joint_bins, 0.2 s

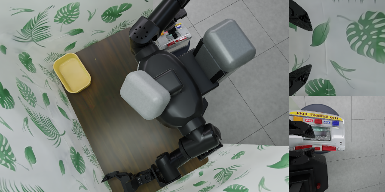R joints -98 -158 166 -96 161 -33 -19, -363 -398 -62, -32 14 -94, 8 99 13, 26. L joints 21 6 7 -139 9 40 -8, 479 234 239, 95 -14 -27, -14 -99 2, 92. Camera 186 123 1429, -10 -17 -98, -86 50 0

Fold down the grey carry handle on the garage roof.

156 105 122 76 128 110 162 187 128 128 128 128 128 128 128 255
